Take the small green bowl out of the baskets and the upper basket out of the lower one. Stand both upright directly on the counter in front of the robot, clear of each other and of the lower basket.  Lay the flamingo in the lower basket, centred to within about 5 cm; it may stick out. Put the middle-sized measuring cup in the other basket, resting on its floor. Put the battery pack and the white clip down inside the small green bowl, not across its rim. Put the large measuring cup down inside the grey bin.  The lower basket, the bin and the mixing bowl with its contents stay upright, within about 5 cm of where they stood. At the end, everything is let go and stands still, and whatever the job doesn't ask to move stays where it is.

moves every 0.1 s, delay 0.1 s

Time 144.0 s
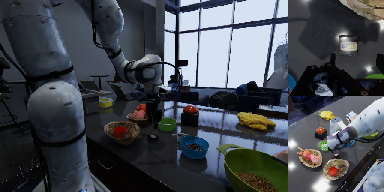C512 R509577419499600500465500594072e441441353

R499498498
R499498498
R499498498
R499498498
R499498498
R499498498
R499498498
R499498498
R499499498
R499499499
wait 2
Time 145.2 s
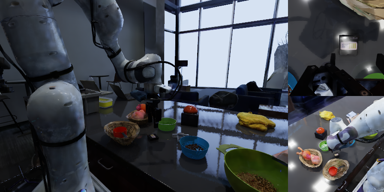C512 R509576418500600500465500594072e440441353

hold
hold
hold
hold
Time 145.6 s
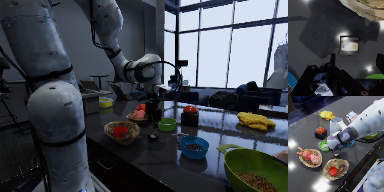C512 R509577418499600499466500594072e440441353

hold
R500510500
R500519498501499499500
R501527499
R501533500
R502537503
R503540505
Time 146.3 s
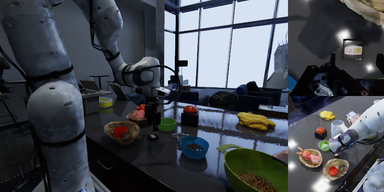C512 R508581416502600500465501594072e442441353

R504538507
R504535507
R504526507
R504519507
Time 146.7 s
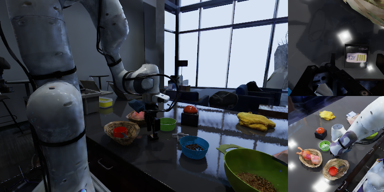C512 R508588415502600499465501594072e448442356

R505513507
R506509507
R506509507
R506509507
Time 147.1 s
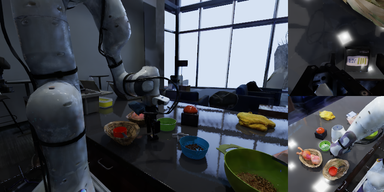C512 R508590416501600499465501594072e450442357

R505509507501500502460
R503508506500500502460
R502506505500500502460
R501503503500500501460
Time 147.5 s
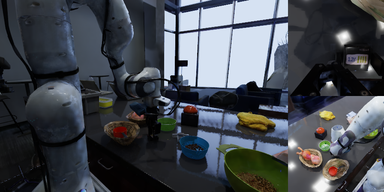C512 R509592417501600500465500594049e453443358

R500501501500500500460
R498501499500500500460
R497501498500500500460
R497501498
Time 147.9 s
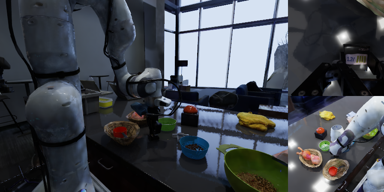C512 R510592418500600500465500594043e454443359

R497501498
R497501498
R497501498
R497491498
R497482498
R497470498
R497458497
R498451498
R499448500
R498456501
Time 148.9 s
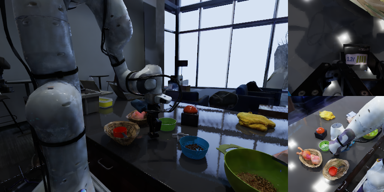C512 R510587417499600499466501594043e450442357

R497466502
R496475502
R495481502
R495483502
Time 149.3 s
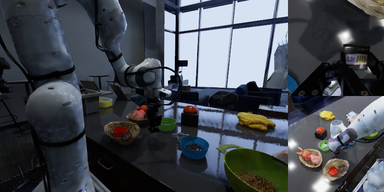C512 R510581417501600499466502594043e444441355

R495484502
R495483502
R497484502
R500486501
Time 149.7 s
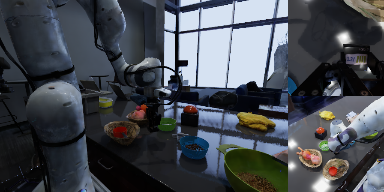C512 R509580417500600499465500594043e443441354

R501490500
R501496499
hold
R500504499
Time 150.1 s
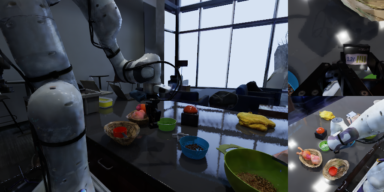C512 R509576417501600501465500594043e439441352

R500505499
R499505500
R499505500
R500504501
R501504501
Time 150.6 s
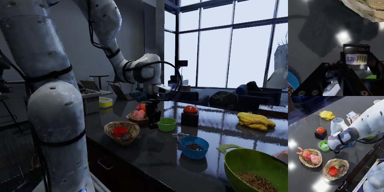C512 R509576417500600500465500594043e439441352

R501503502
R501503502
R501503502
R502502502
R502502503
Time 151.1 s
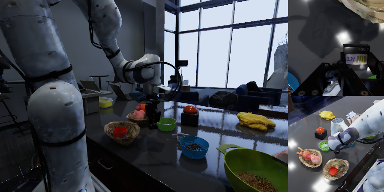C512 R508577417500600500465500594043e439441352

R502501502
R502500502
R501499501
R501499501
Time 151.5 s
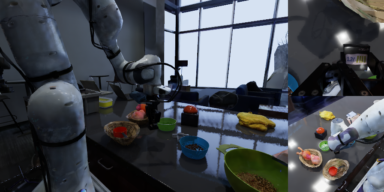C512 R509578417500600500465500594043e440441352

R501499501
R507496509
R513494516
R521493527
R526493534
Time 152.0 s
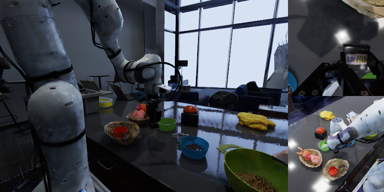C512 R510576420501600502465498594043e441441353

R529494537497501501490
R531496538496502501490
R532498538496502501490
R533498537496502501490
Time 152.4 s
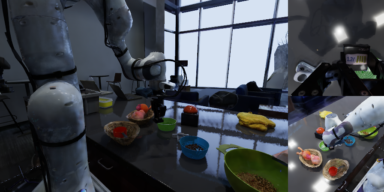C512 R518574431501600503465497593043e450442357

R532502536496503501490
R532504536496503501490
R527512530496502501490
R521519524497501500490
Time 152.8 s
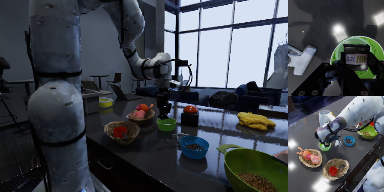C512 R526574442500600503466497594043e461446363

R514526516497501500490
R509527509497501499490
R507520505497501498490
R506517502497501498490
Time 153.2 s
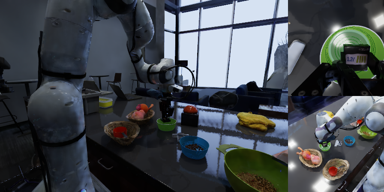C512 R530582447498600502467497594043e470450368

R505513501497501497490
R505511500498501497490
R505509500498501497490
R505508500498501497490
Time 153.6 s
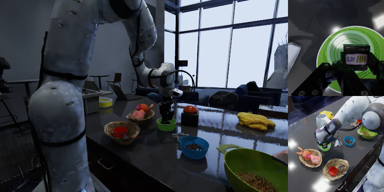C512 R530587448497600502467497594043e474452370

R505508499498501497490
R505508499498501497490
R505508499498500497490
R505506499498500497490
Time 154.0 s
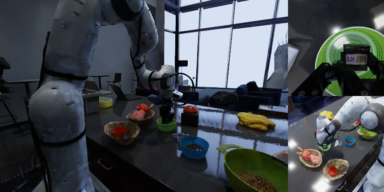C512 R530589448497600502467497594043e475453370

R505503500498500497490
R504500500498501497490
R504499500498501497490
R504499500498501497490
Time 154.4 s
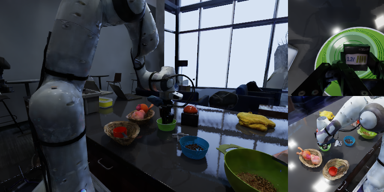C512 R530591448497600502467497594043e476454371

R504499499498500497515
R504499500498500497515
R503499500499500498515
R502499500499500499510
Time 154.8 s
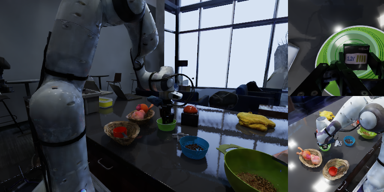C512 R531591448499600500467499594052e476454371

hold
hold
hold
hold
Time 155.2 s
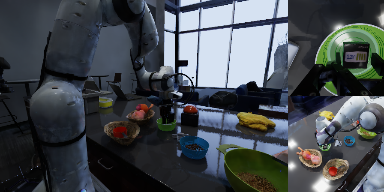C512 R531590448500600500467500594057e476454371

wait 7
R499490500
R499480500
R500466498
R499454496501499500500
R498455488501490500500
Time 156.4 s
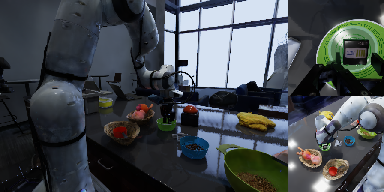C512 R533587448500600499467501594057e475454371

R497462480502482501500
R498472468502476502500
R500482459502474503500
R499488454502473502500
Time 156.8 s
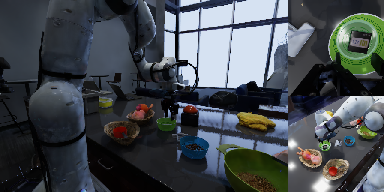C512 R536578444502600498451503587057e471450367

R498490455502473502500
R496490458503472502500
R496490460503472501500
R497490461503472501500
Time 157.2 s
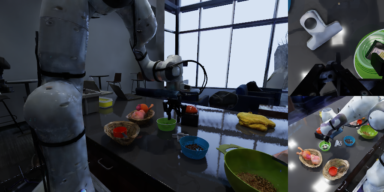C512 R540577433500600497429502570057e468448363

R498490461503473500500
R498490462503474500500
R497490465504477500500
R496491470504481500500
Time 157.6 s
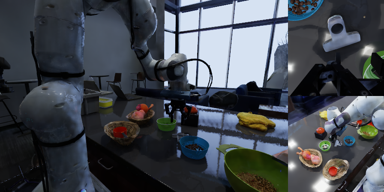C512 R542576423500600497412501547057e466446360

R496491475504484500500
R495492479504487499500
R494493482504489499500
R494493484504491499500
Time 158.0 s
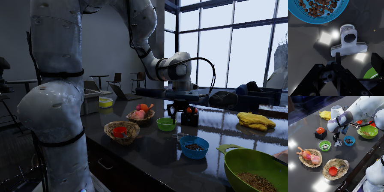C512 R544575416499600497405500532057e464445358

R494493485504492499500
R494493486504492499500
R494493486504492499500
R494493488504494499500
